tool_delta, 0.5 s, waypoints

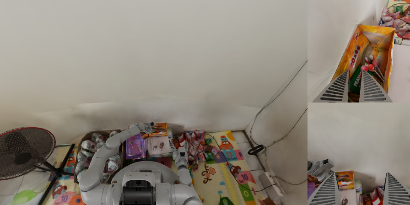R 182 1102 534, 1 36 93, 100 -1 -1, 119. L -2 1383 814, 39 80 46, 41 29 -86, 29. Camera 1653, 0 77 64, 100 0 0

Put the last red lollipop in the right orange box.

L507499409488491501501
